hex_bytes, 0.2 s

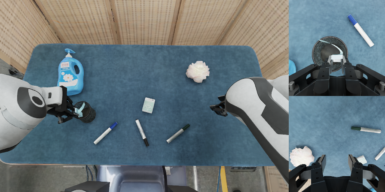R 293 596 212, -24 94 23, -71 -1 -70, 46. L -308 707 207, 33 94 4, 16 -1 -99, 18. Camera 832, 1 93 37, 100 -1 0

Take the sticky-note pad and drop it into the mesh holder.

8008008008008008007468018007FA800800800FFD
